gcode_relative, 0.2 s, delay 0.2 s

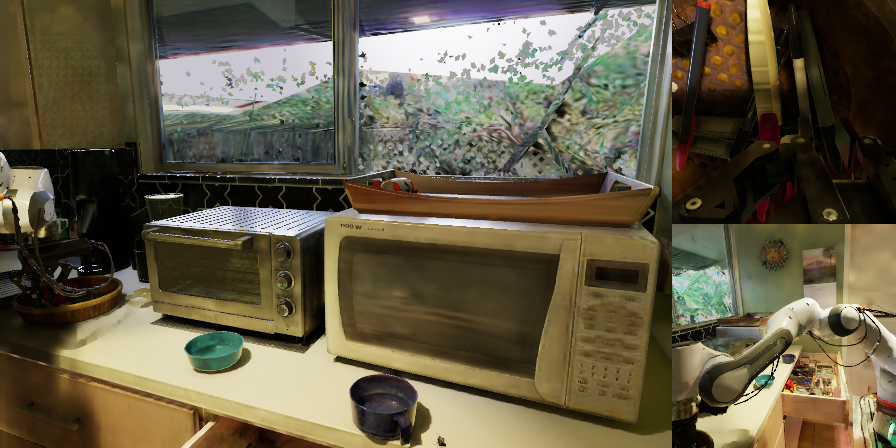R 577 539 54, 7 17 -98, -98 19 -3, 24. Camera 52 -625 438, 85 49 -19, 50 -87 -1

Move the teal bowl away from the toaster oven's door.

G91 G1 X-3.1 Y-15.4 Z23.2 A0.5 B0.0 C-1.6 S23.5
